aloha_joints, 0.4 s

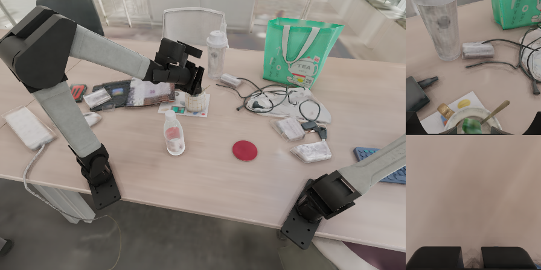R joints -116 143 127 -59 2 2, 268 -735 13, 11 -23 -97, -87 -50 2, 1. L joints 17 94 52 10 0 0, 378 82 88, 72 -43 -54, -51 -86 0, 46. Camera -218 -49 542, 63 10 -77, 16 -99 0
[0.299, 1.636, 0.905, 0.166, -0.003, -0.003, 0.62, -2.022, 2.497, 2.217, -1.033, 0.034, 0.042, 0.01]

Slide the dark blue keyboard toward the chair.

[0.299, 1.636, 0.905, 0.166, -0.003, -0.003, 0.62, -2.093, 2.466, 2.148, -1.043, 0.107, 0.005, 0.04]
